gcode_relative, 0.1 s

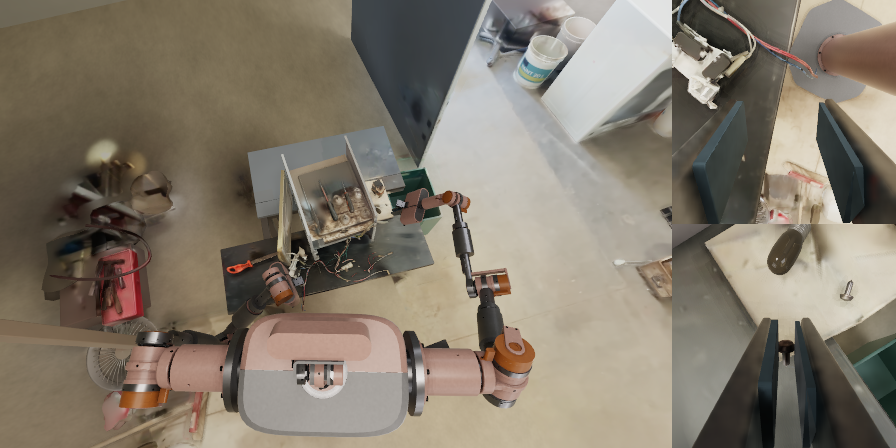R 617 -263 59, 18 53 -83, 95 -30 1, 7. L 256 149 136, 3 -8 -100, -90 -44 0, 34. Camera 18 -32 1353, 38 2 -92, 1 -100 -1

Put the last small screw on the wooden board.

T1 G91 G1 X4.4 Y2.9 Z-8.1 A0.2 B0.0 C-0.1 S0.5
T2 G91 G1 X0.0 Y0.0 Z0.0 A0.0 B0.0 C0.0 S33.3
